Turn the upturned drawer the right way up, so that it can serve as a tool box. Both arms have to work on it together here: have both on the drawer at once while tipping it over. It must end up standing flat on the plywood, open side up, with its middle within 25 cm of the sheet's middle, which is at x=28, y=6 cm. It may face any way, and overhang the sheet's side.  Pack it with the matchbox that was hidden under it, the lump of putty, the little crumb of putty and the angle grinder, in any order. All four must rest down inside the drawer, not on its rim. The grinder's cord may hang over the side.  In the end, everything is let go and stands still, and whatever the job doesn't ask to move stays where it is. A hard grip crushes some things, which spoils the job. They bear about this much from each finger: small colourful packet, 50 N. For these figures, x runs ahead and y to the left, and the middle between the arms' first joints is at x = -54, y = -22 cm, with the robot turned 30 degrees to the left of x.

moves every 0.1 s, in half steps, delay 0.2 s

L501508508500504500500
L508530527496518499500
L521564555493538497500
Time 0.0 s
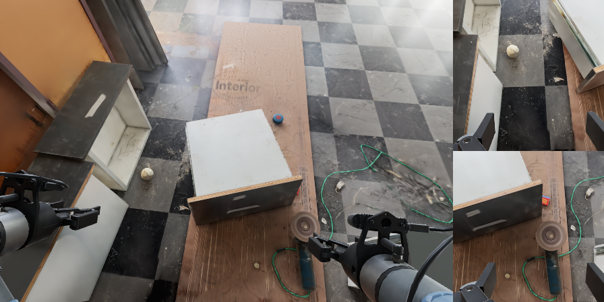C560 R567638275504588547599501489088 L416639294506588547599500486088

L539600581489558496500
L560632594489570496500
L584660594489580494500
L606680582492586491500
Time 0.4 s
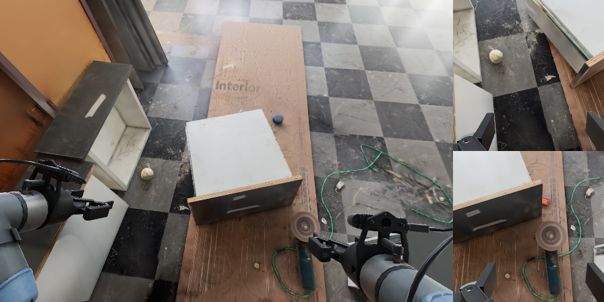C560 R567638275504588547599501489088 L421652304519590540592498461088

L623692561494588489500
L632690538494584487500
L630680514496576486500
L617658497496564486500
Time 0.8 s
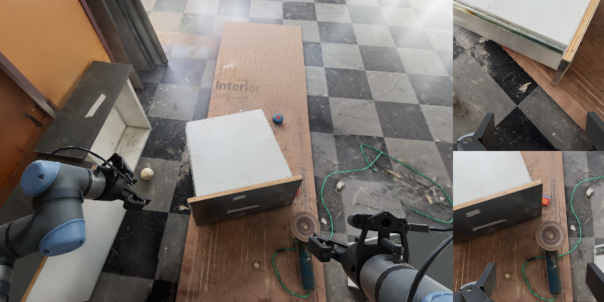C560 R567638275504588547599501489088 L440684318540589519559491420088

L593622487498548488500
L559576488499530492500
L527534492499514496500
L506510497
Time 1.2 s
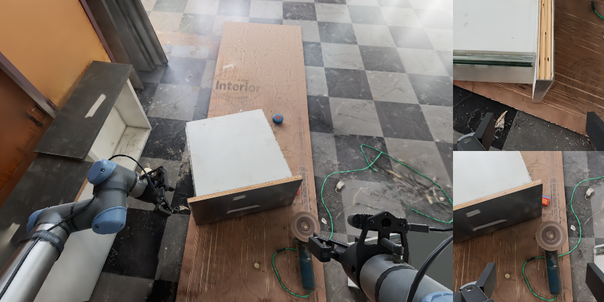C560 R567638275504588547599501489088 L460711318551586500524485404088

hold
hold
hold
L511506502500500500473
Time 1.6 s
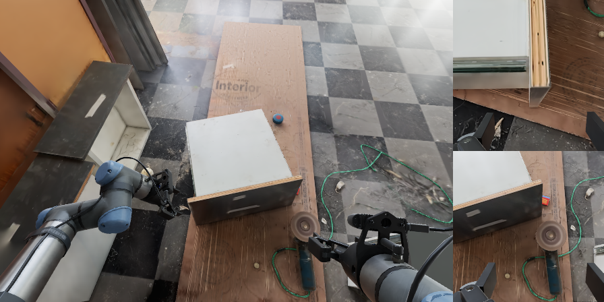C560 R567638275504588547599501489088 L462713317552585497520485403088

L521512503500500500473
L529518503500498500473
L527518502500498500489
L527518502
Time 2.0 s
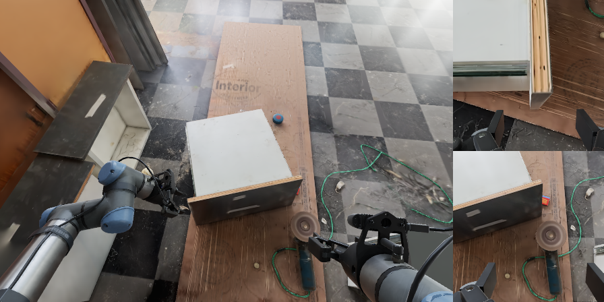C560 R567638275504588547599501489088 L464715318552586498520485403066

L527518502
L529520501
L527518502
L522510500
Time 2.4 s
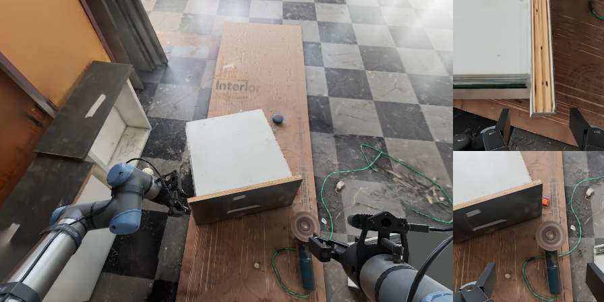C560 R567638275504588547599501489088 L469718318552586498521485403061

L518504501
L514500502
L512500502
L511500502
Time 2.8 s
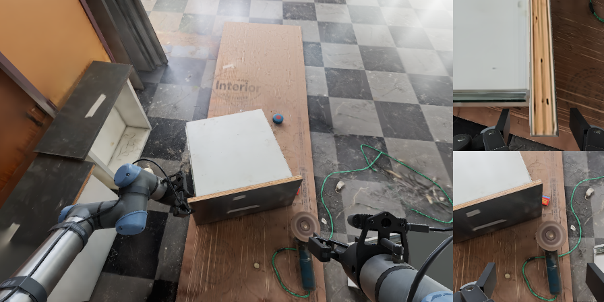C560 R567638275504588547599501489088 L473719318552586498521485403061

L509500503
L511500502
L512498500
L520498499500498500500
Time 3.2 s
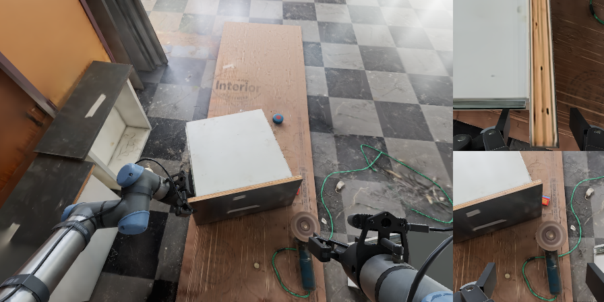C560 R567638275504588547599501489088 L474720319552586498521485403061

L522498498500496500500
L528500498502494500500
L530500495
L534500495500494498500
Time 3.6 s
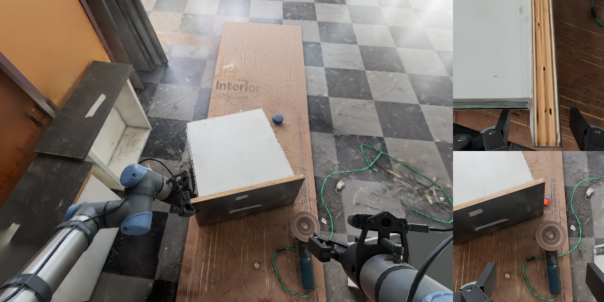C560 R567638275504588547599501489088 L477720319551586499523485404061

L536498494500494498500
L528498498
L528498496500496500500
L528498498500494500500
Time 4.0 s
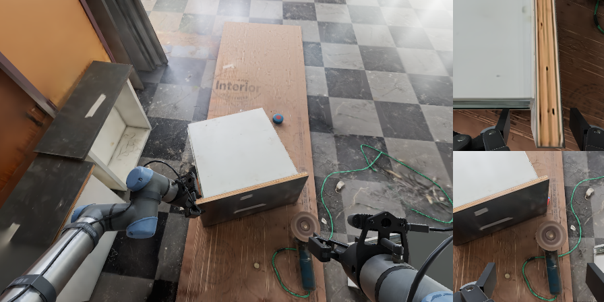C560 R567638275504588547599501489088 L482720318552586501527485405061

L524498498
L522500498
L522500498500498498500
L528500498500496498500
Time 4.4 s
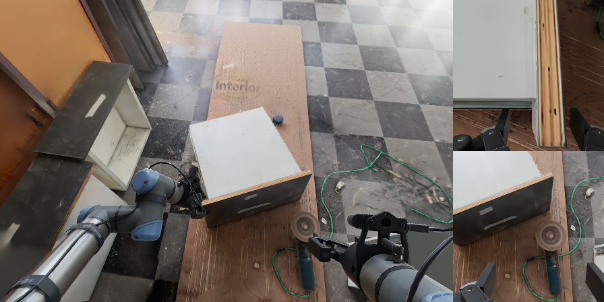C560 R567638275504588547599501489088 L486719317551586503529485406061

L524498498
L505492495
L489484492
L464468488
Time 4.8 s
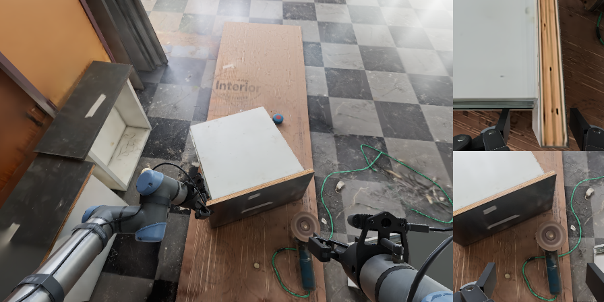C560 R567638275504588547599501489088 L490719317552586503531485406061

L448456482
L440450479
L440450479
L464468488
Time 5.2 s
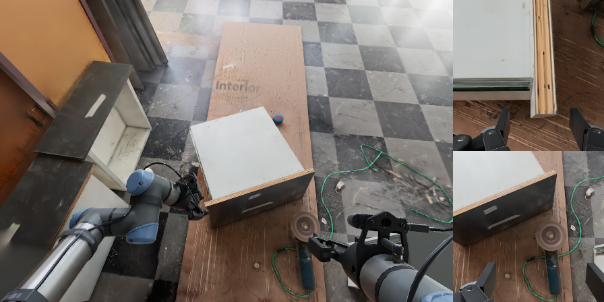C560 R567638275504588547599501489088 L482713314552585503531485406061

L485486494
hold
hold
hold
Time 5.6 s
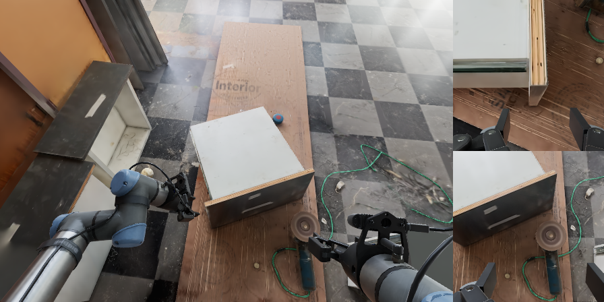C560 R567638275504588547599501489088 L477709313552585503531485406061

L495524493501498496500
L486572474504498487500
L479610455507496479500
L482596452507498481500
L492548473504498489500
L497512492
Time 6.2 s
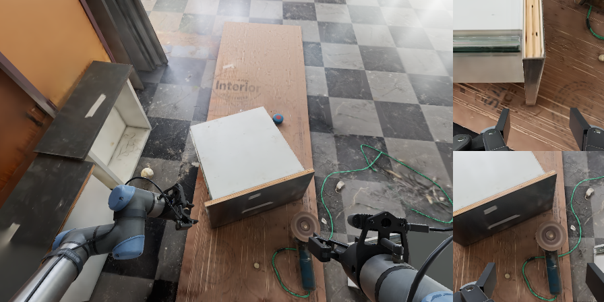C560 R567638275504588547599501489088 L474724306560579507531485406061

hold
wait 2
L503508504
L510530513500500498500
L522562521501500494500
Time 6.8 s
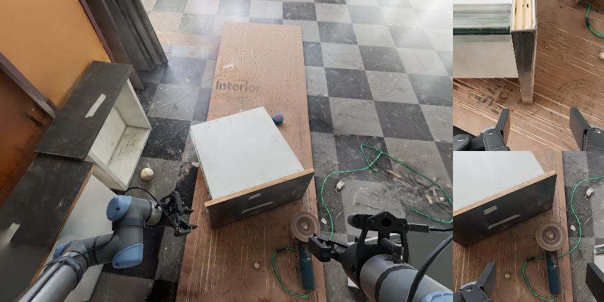C560 R567638275504588547599501489088 L474725305561579508531485406061

L530588524503498491500
L537604516505498491500
L541608505503498491500
L542600495502500489500
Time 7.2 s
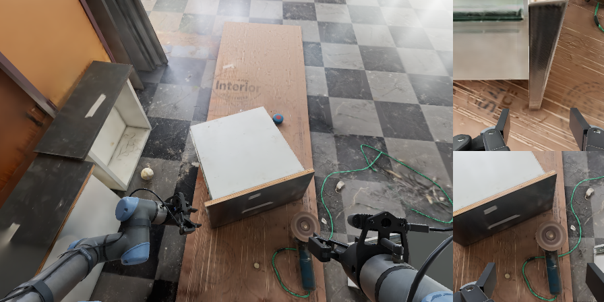C560 R567638275504588547599501489088 L478737309564576509531485406061

L535580490501500492500
L523552490
L511522494
L504506497
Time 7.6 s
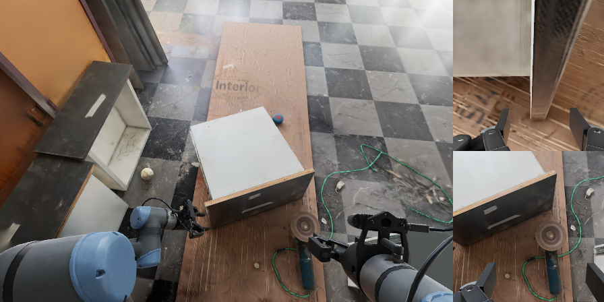C560 R567638275504588547599501489088 L485754309568573511531485406061

hold
hold
hold
L509508503503498491485
L515518504506498485485
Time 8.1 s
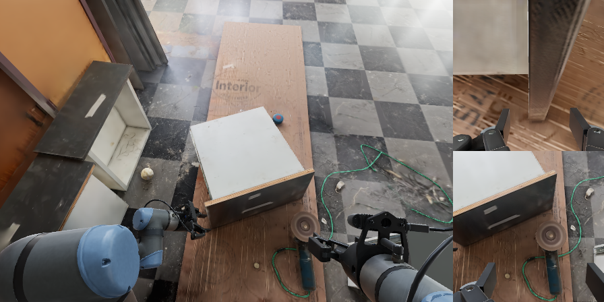C560 R567638275504588547599501489088 L485755308568573511531485406061

L521524505507496479485
L521524505507498481500
L513516504504498487500
L515514506504498485500
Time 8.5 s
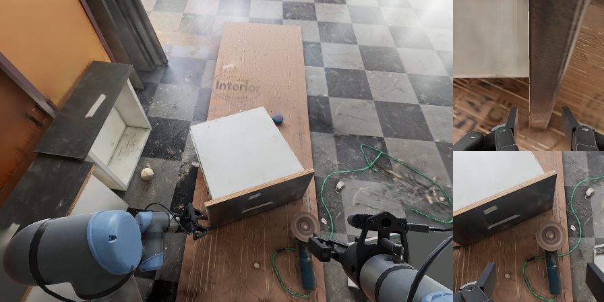C560 R567638275504588547599501489088 L488758309574566514531485406046

L520512509505496483500
L528518508506496477500
L519512507505496483500
L519508507502498489500
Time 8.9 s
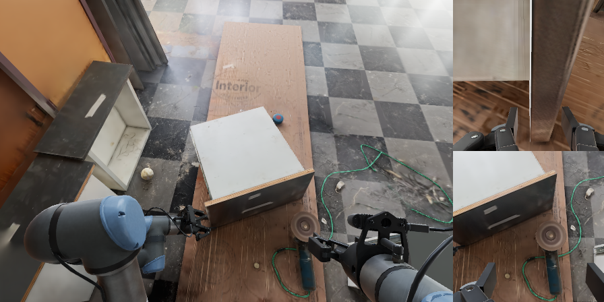C560 R567638275504588547599501489088 L492761310581557517531485406046

L524506508
L532506509502500498500
L525504506
L519500505
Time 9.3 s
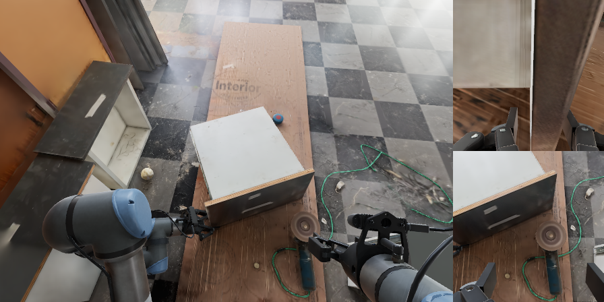C560 R567638275504588547599501489088 L496763311584551519531485406046

L511498502500500500460
L507498503500500500460
L500496502500500500460
L500494502500500500471
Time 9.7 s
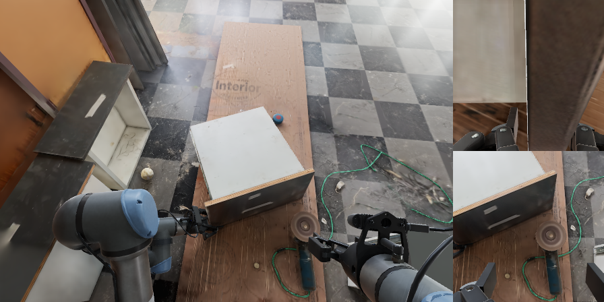C560 R567638275504588547599501489088 L499763311584551519531485406038

L500490502500500500476
L500488502502500500476
L500480502499500496476
L501474504495500493490
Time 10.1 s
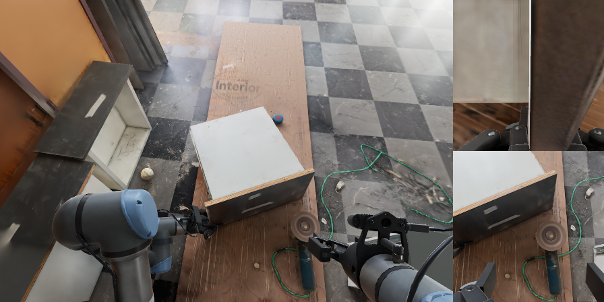C560 R567638275504588547599501489088 L499762311584551519531484406024

L501468506490500487490
L501466506487498484490
L501460506489498484490
L501458508490498487490
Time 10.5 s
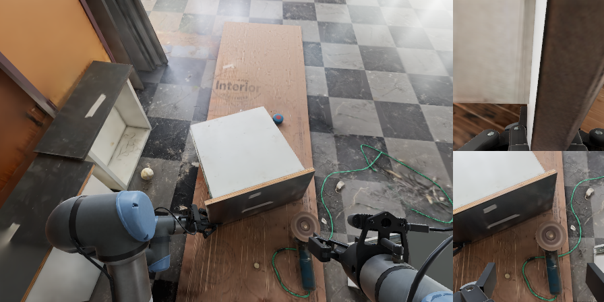C560 R567638275504588547599501489088 L499759311586548517530478407026

L500448510489500492490
L500440510487500492490
L500426514485498492490
L502420514485498492490
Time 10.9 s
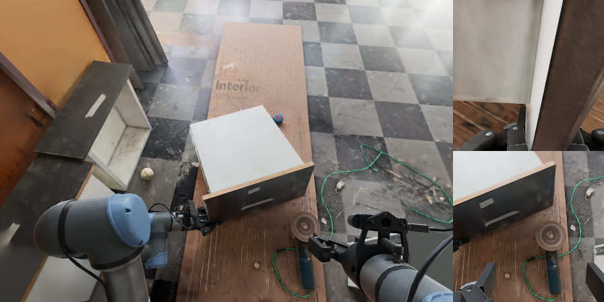C560 R567638275504588547599501489088 L499752312589543514530469410028

L513406516481496493490
L521398517478494491490
L535390519476490490490
L540390520478486489490
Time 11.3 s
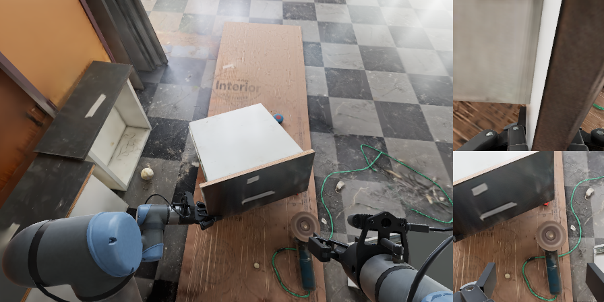C560 R567638275504588547599501489088 L500738314590541511530457415027

L548390521480484489490
L550394522482484489490
L553394526482482487476
L551396530482482489476
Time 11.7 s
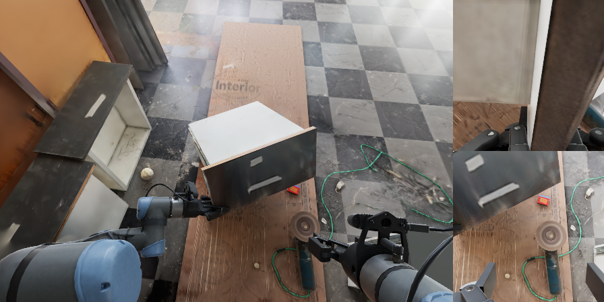C560 R567638275504588547599501489088 L507720317592538513534443425025

L548396535480480487476
L545398539479480485490
L534400545477480481490
L526404548477482481490
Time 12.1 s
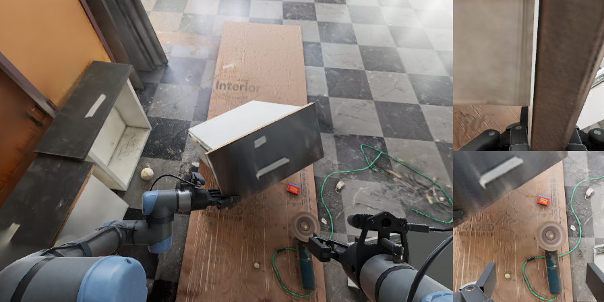C560 R567638275504588547599501489088 L516703323592533519537431438024

L509414553475484482490
L497418557477486481490
L481430556479490483490
L476440552483494484490
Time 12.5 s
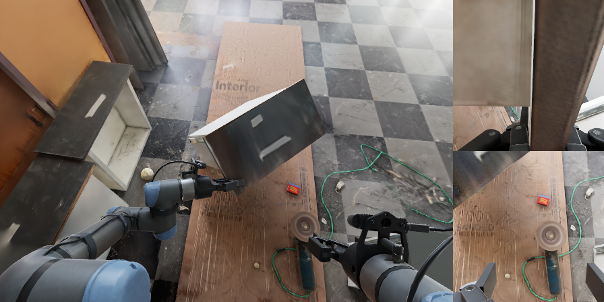C560 R567638275504588547599501489088 L520685333593525526535417456024

L474456541486498488490
L477466534490500489490
L487482518495500495490
L495490507
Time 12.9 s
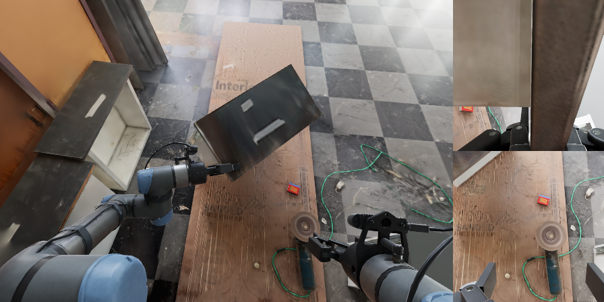C560 R567638275504588547599501489088 L516677341594520526529411465023

hold
hold
hold
hold
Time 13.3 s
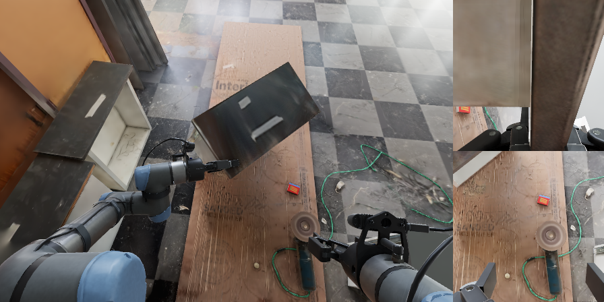C560 R567638275504588547599501489088 L515676342595519526528410466023

R499502506
R498510527
R497522559498504500500
R498538589498506500500
R498554616496508501500
R501572634498508500500
R504596649496510501500
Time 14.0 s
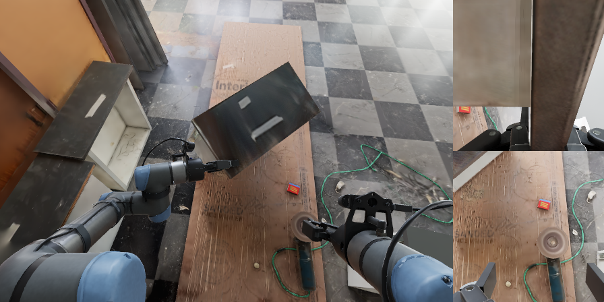C560 R567644289505589546599501487088 L515676342594519526528410466023

R511618656496512501500
R519644657494514501500
R526664652496514501500
R531684641496514501500
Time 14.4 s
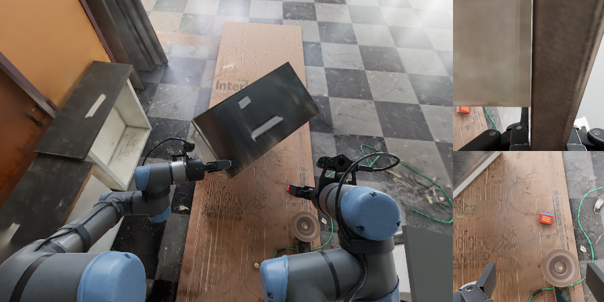C560 R568664317508590543598501480088 L515676342594519526528410466023

R536700626496512501500
R541710605494512501500
R546716582496512501500
R546714559496512501500
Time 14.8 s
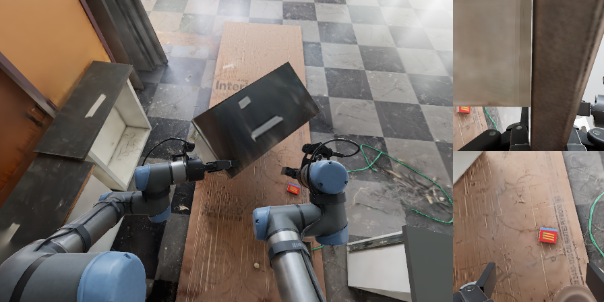C560 R574695339511591540596501473088 L515676342594519526528410466023

R545704539496512501500
R542690522496510501500
R538664508496510501500
R532638499498508500500
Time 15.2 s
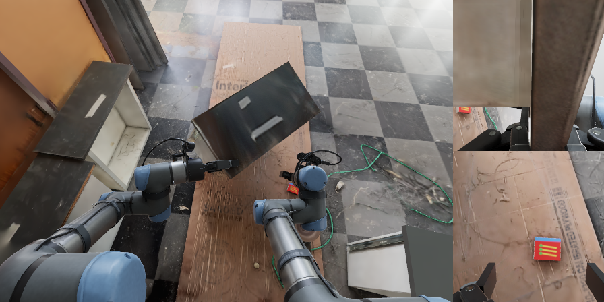C560 R583737350513592536594500465088 L515676342594519526528410466023

R523602494498506500500
R514562496
R506528497
R502508500
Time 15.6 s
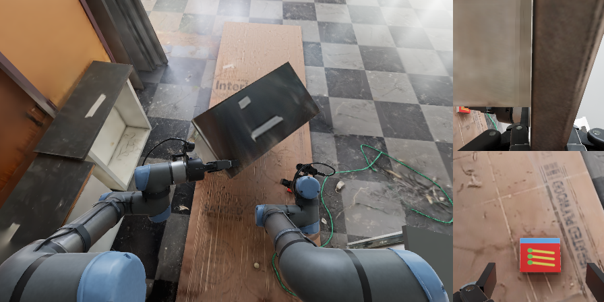C560 R587756349515593535592500461088 L515676342594519526528410466023

hold
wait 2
R501512504500500500491
R504524510500500500491
R504532512500500500491
